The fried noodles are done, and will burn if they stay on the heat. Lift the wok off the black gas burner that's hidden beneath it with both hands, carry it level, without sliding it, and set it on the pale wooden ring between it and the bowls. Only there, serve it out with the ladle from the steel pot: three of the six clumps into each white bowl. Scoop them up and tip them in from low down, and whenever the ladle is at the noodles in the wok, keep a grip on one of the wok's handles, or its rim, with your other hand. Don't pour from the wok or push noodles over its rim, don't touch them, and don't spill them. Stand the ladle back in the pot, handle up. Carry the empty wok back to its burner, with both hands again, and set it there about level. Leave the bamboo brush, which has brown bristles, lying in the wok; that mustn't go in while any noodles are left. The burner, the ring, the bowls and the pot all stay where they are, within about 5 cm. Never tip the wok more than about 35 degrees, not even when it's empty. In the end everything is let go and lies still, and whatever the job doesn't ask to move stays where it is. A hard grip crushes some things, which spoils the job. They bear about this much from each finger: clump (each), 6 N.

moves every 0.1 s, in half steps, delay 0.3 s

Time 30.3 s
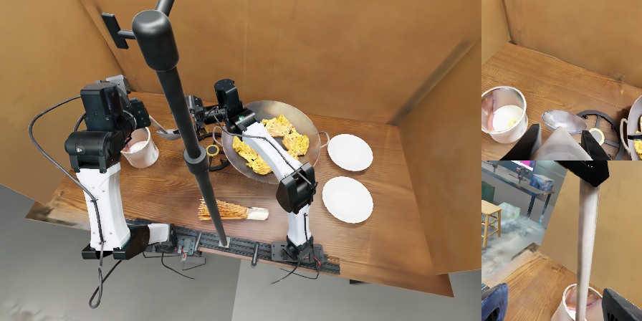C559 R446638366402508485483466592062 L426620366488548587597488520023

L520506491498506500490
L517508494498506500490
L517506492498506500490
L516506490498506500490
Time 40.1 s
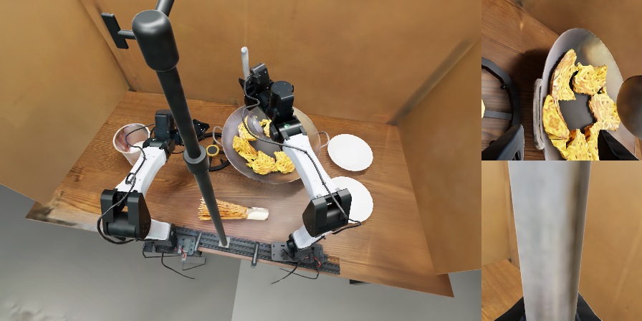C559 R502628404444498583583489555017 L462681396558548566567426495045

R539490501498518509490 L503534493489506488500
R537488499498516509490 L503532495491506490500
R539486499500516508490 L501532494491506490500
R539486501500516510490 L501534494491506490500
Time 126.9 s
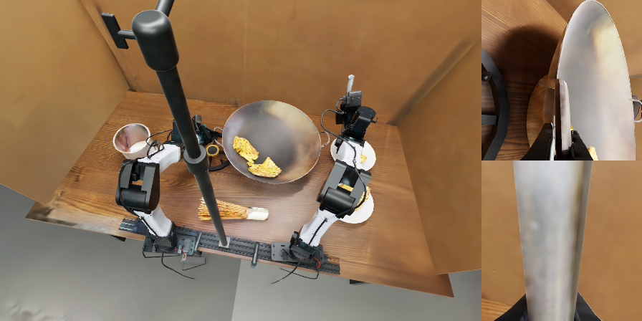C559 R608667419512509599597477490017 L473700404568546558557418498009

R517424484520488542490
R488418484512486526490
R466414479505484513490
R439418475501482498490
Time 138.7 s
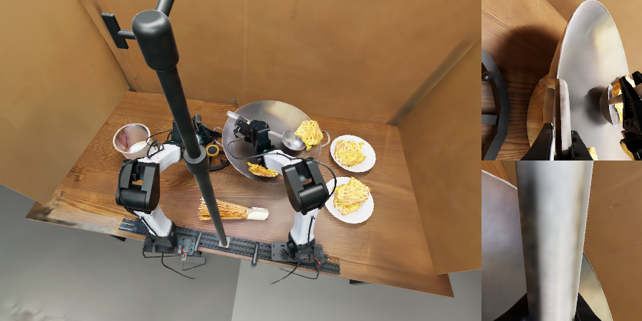C559 R512696417486529595549419532017 L473700404567546558557418498009

R493506497501500498490
R487512497503500493490
R476520493503500487490
R470526493503500485490
R470524493503500485490
R482516494502500489490
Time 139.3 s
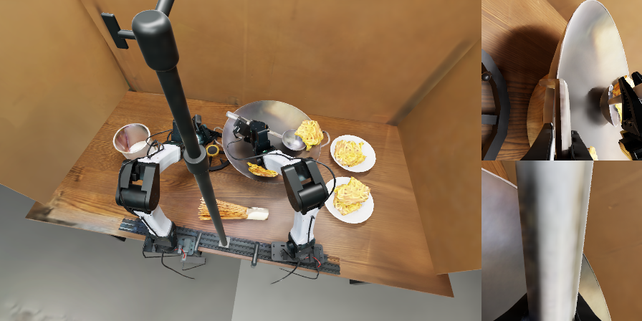C559 R511697417487528595547418531017 L473700404567546558557418498009

R486510495502502491490
R487506497503502493490
R485508497503500493490
R483508498501500494490
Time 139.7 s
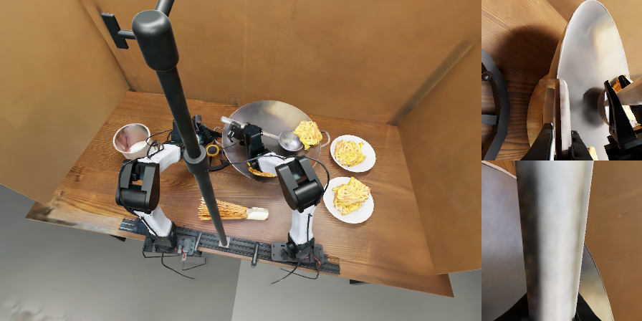C559 R506700416488528595542414531017 L473700404567546558557418498009

R485506497
R485502497
R483502498501500498490
R488500501
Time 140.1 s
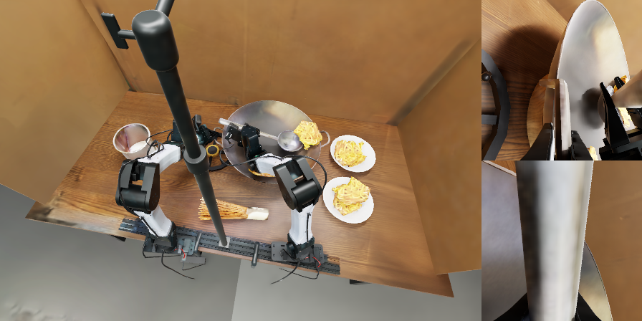C559 R504702415489528595539413530017 L473700404567546558557418498009

R492500502
R495494503
R495494503
R495494503
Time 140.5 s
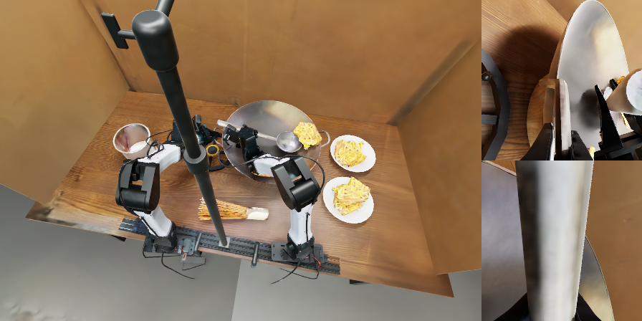C559 R503703414489528595537412530017 L473700404567546558557418498009

R495494503
R497494503
R497494503
R497492503
R497494503
R497494503
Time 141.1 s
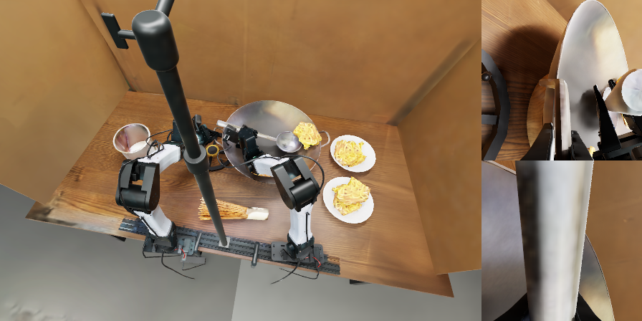C559 R502703414490528595537412530017 L473700404567546558557418498009

R497494503
R497492505
R499492504
R495492503
R492492502
R487490499
R483492498501500504490
R487494497
R487496499
R489496498497502505490
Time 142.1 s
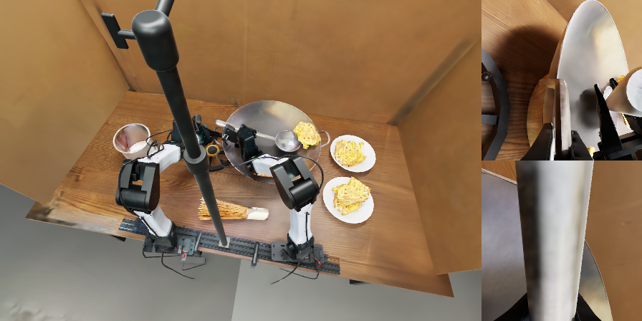C559 R501702414489527596537412529017 L473700404567546558557418498009

R489496498497502507490
R489496498497502507490
R491496498497502507490
R496498499499504506490
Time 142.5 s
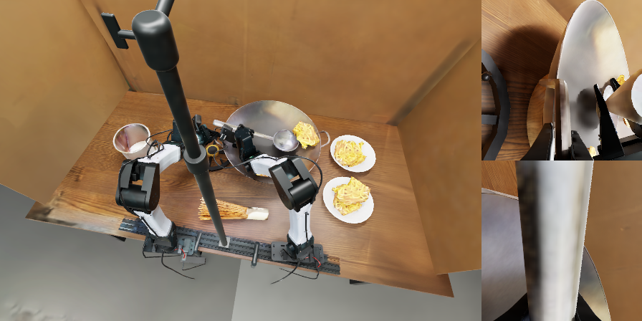C559 R498701414489527596537412529017 L473700404567546558557418498009

R500500500499504504490
hold
hold
hold
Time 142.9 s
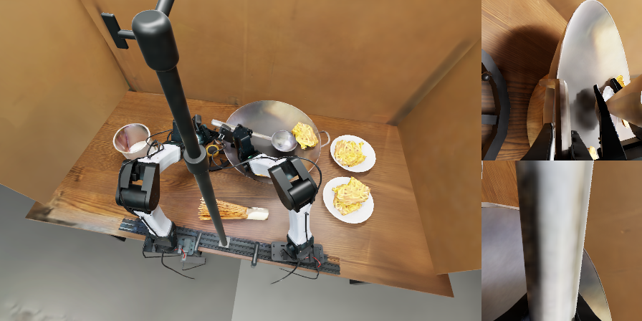C559 R497701413488527596538412530017 L473700404567546558557418498009

hold
hold
hold
hold
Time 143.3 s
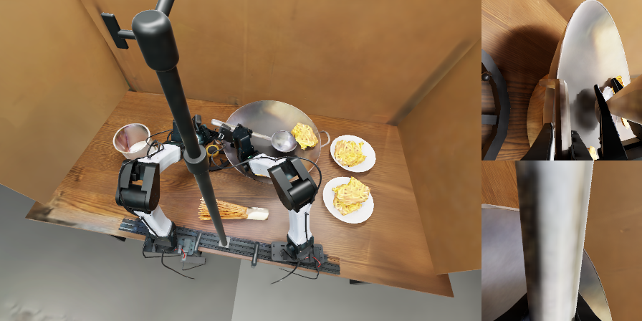C559 R497701413489527596539413529017 L473700404567546558557418498009

hold
hold
hold
R502492501497500505490
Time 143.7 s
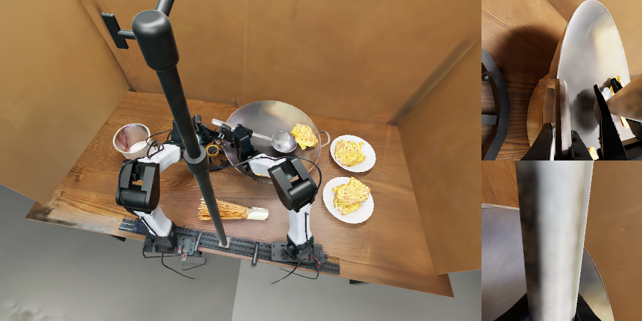C559 R497701413489527596540413529017 L473700404567546558557418498009

R505482503496500511490
R510458506494498526490
R512434507493498539490
R517404510494498551490
R519374512498500560490
R524364515501500566490
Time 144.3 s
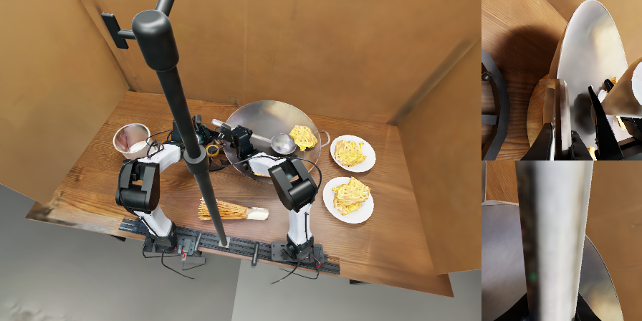C559 R497703413489534593543417535017 L473700404567546558557418498009

R528374512499498566490
R538400512495496565490
R546420512491494566490
R550430511491494566490
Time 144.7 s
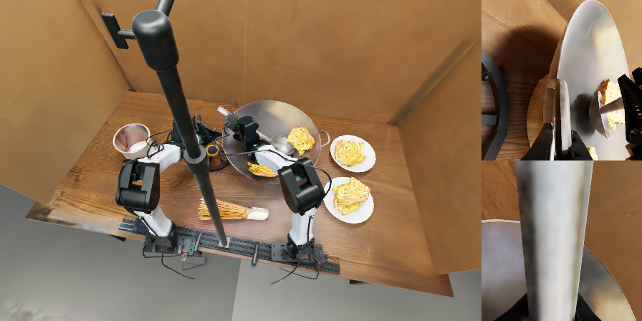C559 R501692416484537591562431539017 L473700404567546558557418498009

R547430507491492568490
R537436501495492557490
R531456499493490547490
R517482494497490521490
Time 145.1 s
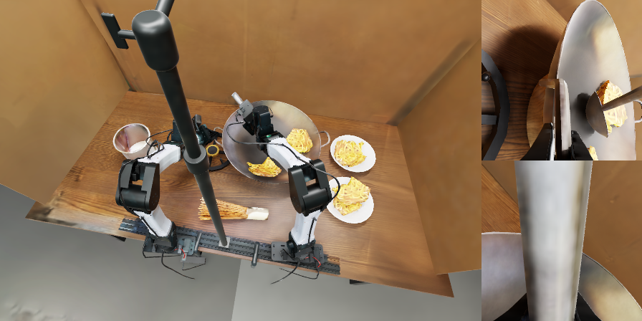C559 R511685421478537590578452540017 L473700404568546558557418498009

R510496491500490502490
R508508490506492482490
R510516489509492469490
R503528487510494465490
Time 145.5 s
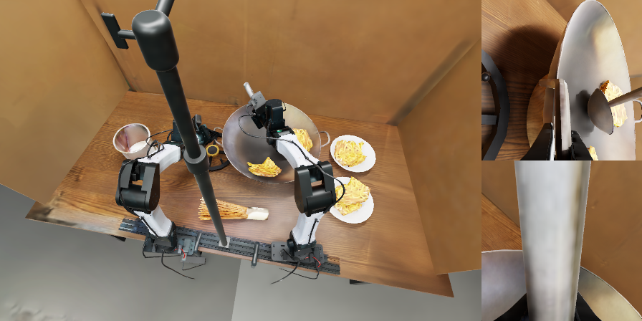C559 R517679423472534590584464540017 L473700404568546558557418498009

R494542485510496463490
R487554480507498461490
R476560479507498461490
R473568480506498464490
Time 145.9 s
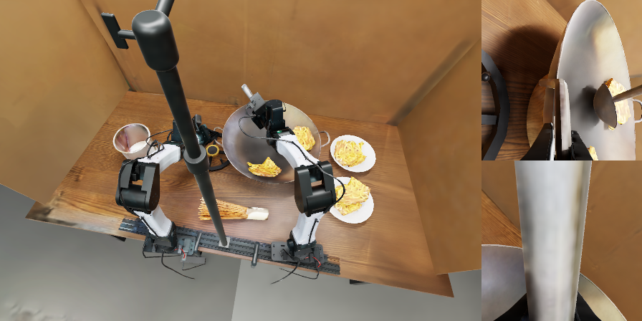C559 R518680423474532591578452539017 L473700404568546558557418498009

R476574479504498464490
R478574478502500465490
R483566479502500467490
R488554482501500471490
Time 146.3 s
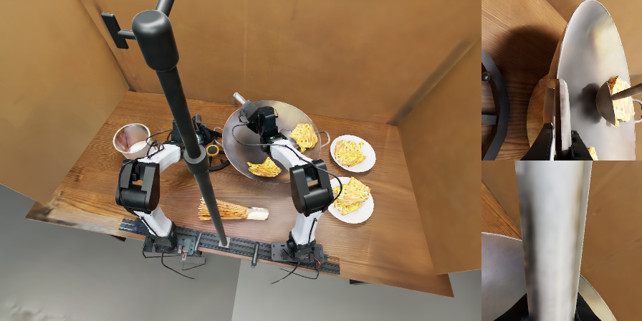C559 R513685422478530593569438536017 L473700404568546558557418498009

R492550483502500473490
R496544482501500477490
R496544482499498480490
R496544482499498480490
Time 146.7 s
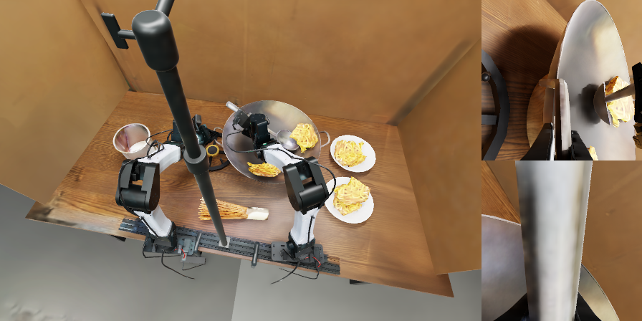C559 R509691420482529594561428534017 L473700404568546558557418498009

R496542484500498482490
R496542482498498482490
R494544483498498482490
R498538482498498484490
